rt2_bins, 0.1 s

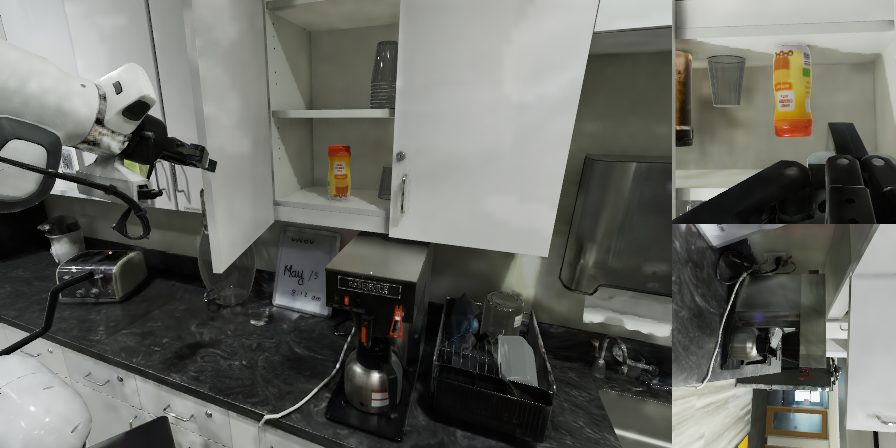R 325 10 699, 81 42 -40, -44 90 3, 0. Camera 154 -624 778, 56 78 -30, 81 -58 0

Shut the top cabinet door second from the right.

0 125 136 126 128 130 121 255
